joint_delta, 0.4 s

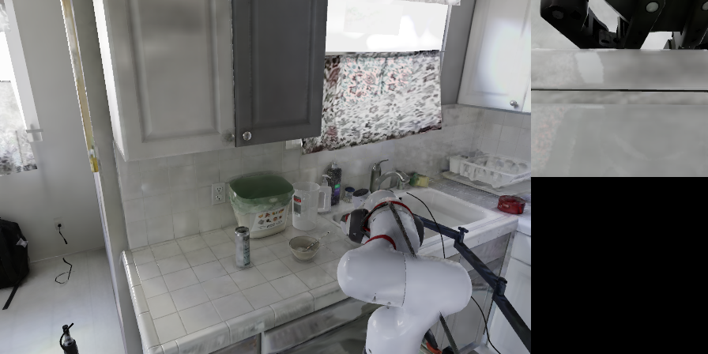R joints -44 85 2 -38 -28 135 63, 577 -614 127, -2 -39 -92, -100 0 2, 36. Camera -382 548 995, 81 -48 -34, -51 -86 0

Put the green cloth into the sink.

R500493499489499504504464
